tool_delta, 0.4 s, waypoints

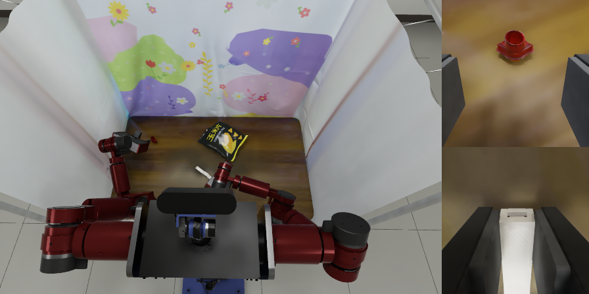R -27 1235 438, -16 98 13, -61 0 -79, 15. L -398 1138 623, 26 80 53, 90 0 -44, 50. Camera 1257, 0 89 46, 100 0 0

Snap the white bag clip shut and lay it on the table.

R499496484500499500485 L506498488500495500499
